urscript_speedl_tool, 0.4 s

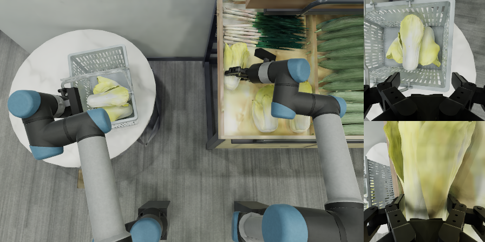R 219 896 411, -54 79 29, 82 57 -2, 65. L -392 868 258, 9 97 24, 24 21 -95, 85. Camera 1197, 0 97 23, 100 0 0

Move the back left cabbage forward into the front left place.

speedl(in_tool([0.002, 0.001, -0.006, -0.02, 0.01, 0.00]), a=5) # right
rq_move(192) # right
speedl(in_tool([0.000, 0.000, 0.000, 0.00, 0.00, 0.00]), a=5) # left
rq_move(0) # left
